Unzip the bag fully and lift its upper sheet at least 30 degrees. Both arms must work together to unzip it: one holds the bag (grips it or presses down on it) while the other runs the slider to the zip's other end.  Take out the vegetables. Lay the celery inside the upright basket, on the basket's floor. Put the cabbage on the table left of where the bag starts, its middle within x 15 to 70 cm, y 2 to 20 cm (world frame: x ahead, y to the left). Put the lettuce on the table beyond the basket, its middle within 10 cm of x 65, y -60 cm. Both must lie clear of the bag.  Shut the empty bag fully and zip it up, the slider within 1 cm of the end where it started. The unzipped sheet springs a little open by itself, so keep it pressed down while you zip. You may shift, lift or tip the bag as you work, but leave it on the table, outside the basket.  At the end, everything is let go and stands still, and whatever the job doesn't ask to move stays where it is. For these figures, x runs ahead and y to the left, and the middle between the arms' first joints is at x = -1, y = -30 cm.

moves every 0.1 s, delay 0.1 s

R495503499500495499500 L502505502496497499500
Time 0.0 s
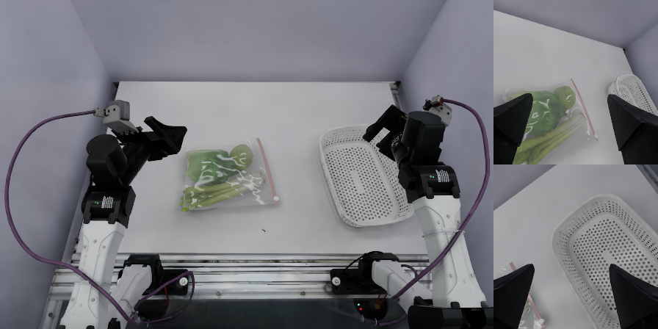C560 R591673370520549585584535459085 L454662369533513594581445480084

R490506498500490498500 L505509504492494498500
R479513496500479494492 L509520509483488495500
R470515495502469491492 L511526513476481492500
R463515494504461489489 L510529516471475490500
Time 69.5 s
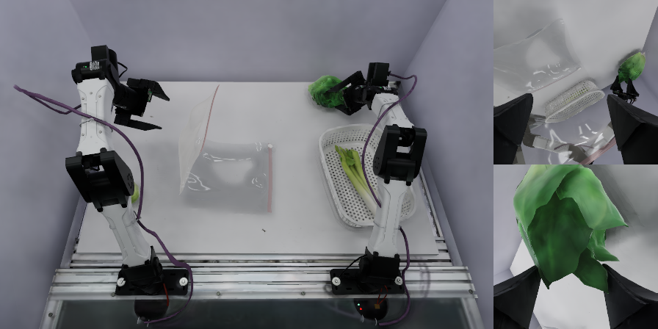C560 R582727451473569567547570447066 L438689401532589533524459588083

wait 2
R500500499500500500519 L507499499
R500500499500500500519 L514497497
R500500499500500500518 L530494492498501500500
L546489489497502500500
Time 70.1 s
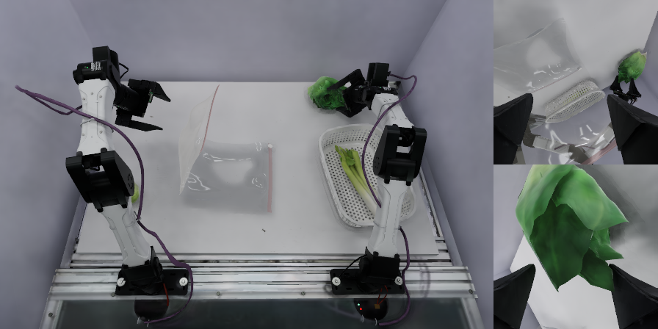C560 R582727451473569567547570447084 L441690400532589532525460588083

L556490487495501500500
L558493486493500501500
R502493495501497497500 L555502486490497502500
R503488490502495495500 L552508487488495504500
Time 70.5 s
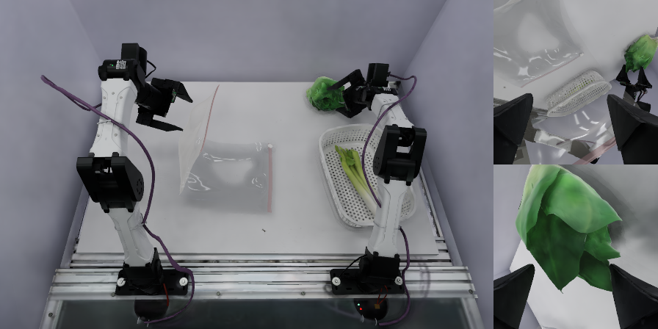C560 R582728450473569567547570447084 L460687397533590527530463588083

R507478482504490490500 L547518489487494506500
R510464476507486486500 L543527491487493508500
R510435479511481481500 L534544493485493511500
R510416482514477477500 L526557495484493513500
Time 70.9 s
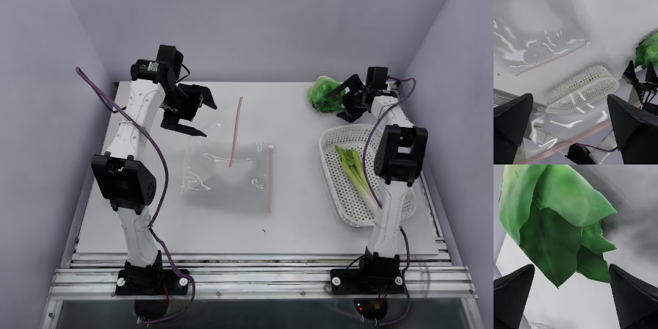C560 R582728445473572564558565451084 L476690392529594520531471591083

R504412484515475475500 L517568495482493516500
R498415484515473474500 L511573496482493518500
R479435474517470474500 L504572498484494519500
R462452467519466474500 L499569497486495520500
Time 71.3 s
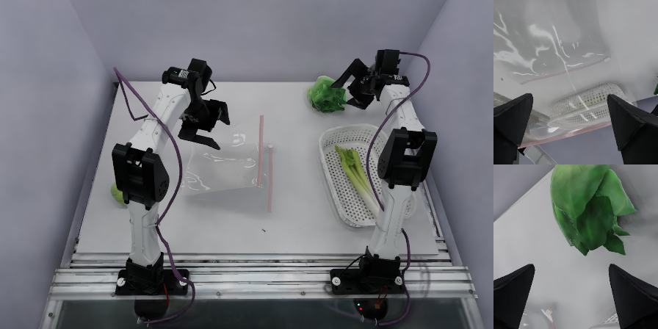C560 R583710443474569567577557471084 L482705390517598508531487594083

R442468459521461473500 L498561497491496517500
R432473462526458473500 L500553497494497514500
R435478469529457475500 L500546498497498509500
R442481473530457476500 L499543501498498506500
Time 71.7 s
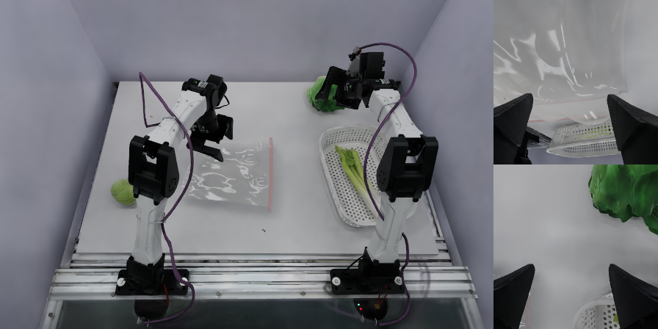C560 R566707429465568564592539508084 L483720389504600500530499595083

R451483478526456482488 L497544502498498505500
R455486478520454486488 L496544503498498504500
R460489479515454489480 L495548502498498505500
R463495476511453490488 L495553502497498506500
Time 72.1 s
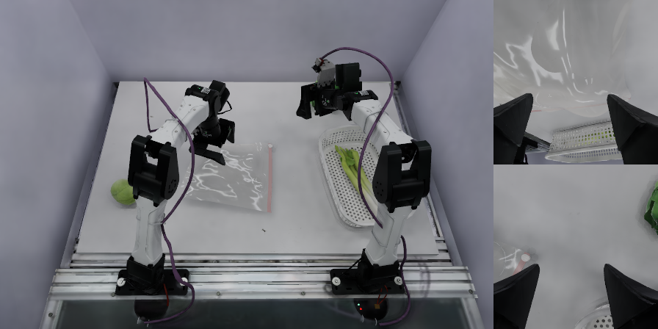C560 R549708421449564557582516555069 L484724388505600502530496595083

R463500473508452491482 L495553502495498506500
R460507471506450491489 L495553502494498507500
R460516467503450491482 L495553502494498507500
R462519464501450491489 L495553502494498507500
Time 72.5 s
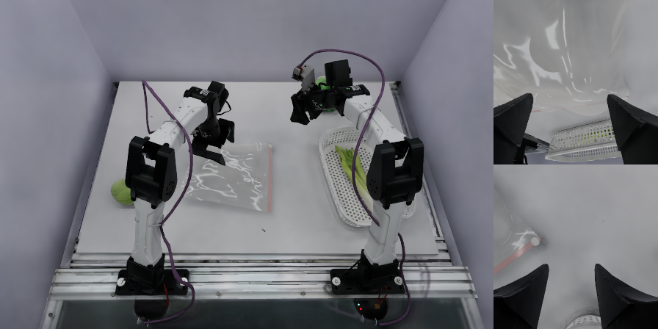C560 R540709417437566541558505581050 L484723388505600504529495595083

R465521465500455492486 L495553502494498507500
R469523466500460494493 L495552503494498507500
R474529471499472497495 L495552503494498507500
R477533479498482500500 L495552503494498507500
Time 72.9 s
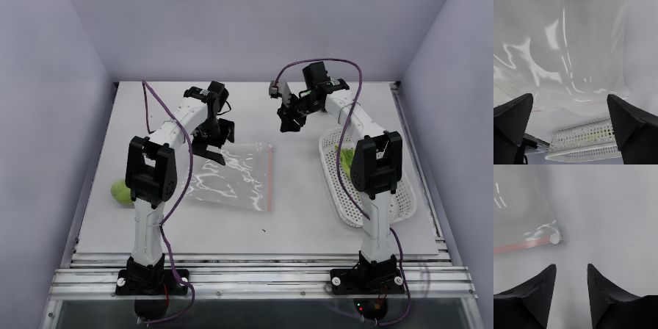C560 R529718410434573515522499598035 L484723388505600504529495595083

R482527487498490502500 L495553502494498507500
R486524491498494503500 L495553502494498507500
R491514495499496503500 L495553502494498507500
R493506496499496504500 L495552503494499507500
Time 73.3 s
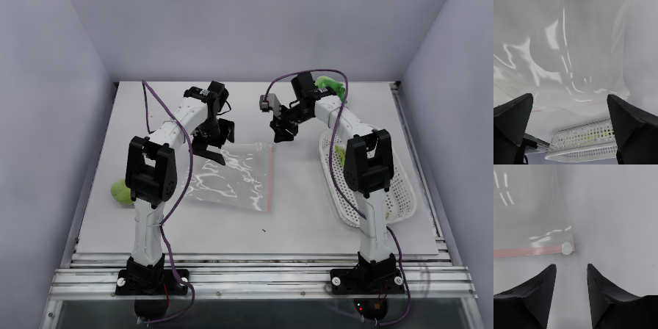C560 R525727407434575509513500599035 L484723388505600504529495595083

R495500497499497504500 L495552503494498507500
R495500495498497503500 L495552503494498507500
R496500494498497503500 L495553502494498507500
R496500493498497503500 L494553502494498507500
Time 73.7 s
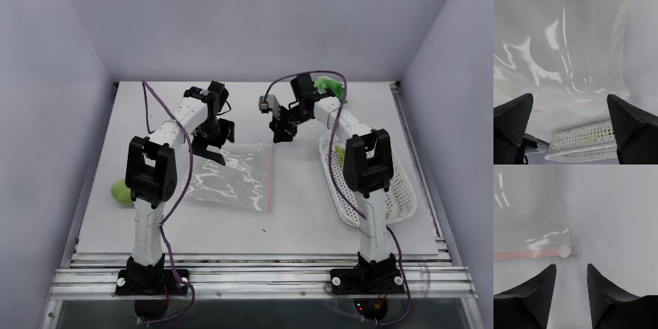C560 R525727408434574510513499599035 L484723388505600504529495595083

R496501494498497503500 L495553502494498507500
R497501494498497502500 L495552503494499507500
R498501496 L495551504494498507500
R500501497 L495552503494498507500
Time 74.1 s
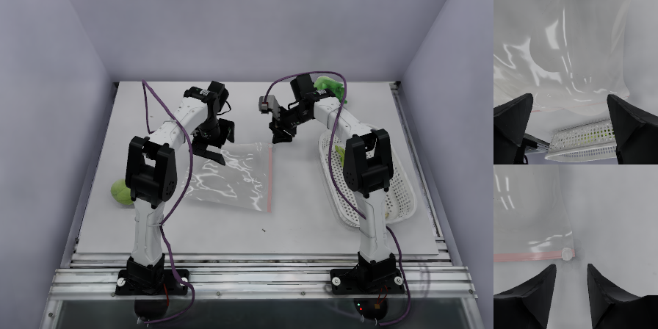C560 R524727407432573508510499599035 L484723388505600504529495595083

R501500497 L494553502494498507500
L494553502494498507500
L495553502494498507500
L495552504494498507500
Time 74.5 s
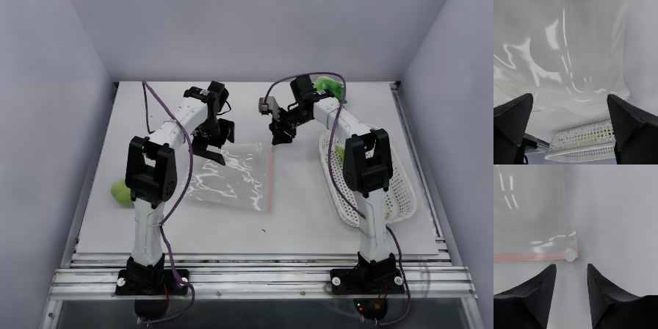C560 R524728406431573506509501600035 L484723388505600504529495595083

R500498501 L495551504494498507500
R500498502 L495552503494498507500
R500498502 L495553502494498507500
R500498502 L495553502494498507500
R500498502 L495553502494499507500
R500498502 L495552503494498507500
R500498502 L495552503494498507500
R500498502 L495553503494498507500
R500498502 L495553502494498507500
R500498502 L494553502494498507500
R500498502 L495553502494498507500
R499504500 L495552503494498507500
R498511498 L495552504494498507500
R497518496 L495552503494499507500
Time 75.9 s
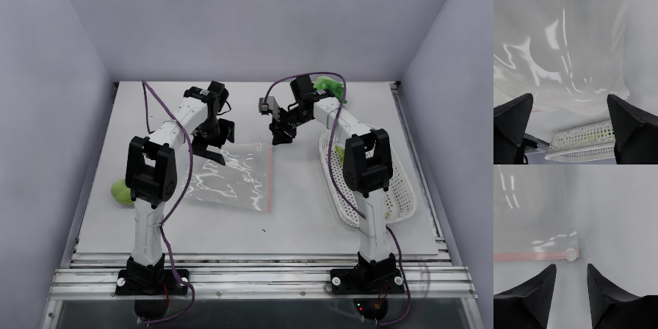C560 R524728406431573506509501600035 L484723388505600504529495595083

R497525493 L494553502494498507500
R498523494 L494553502494498507500
R498517497 L494553502494498507500
R499513500 L495552504494498507500
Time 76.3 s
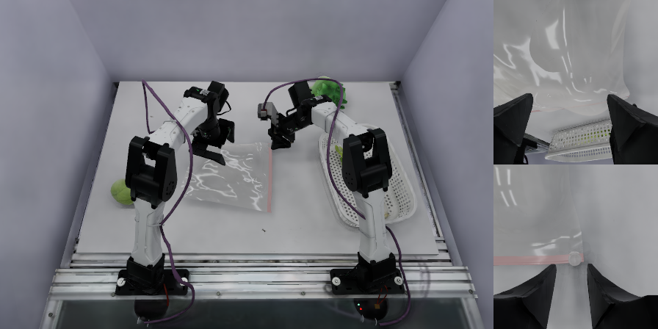C560 R523733405431572505508501600035 L484723388505600504529495595083

R500515499 L495551504494498507500
R501518497 L495552503494499507500
R501519497 L495553502494498507500
R501517496 L495553502494498507500
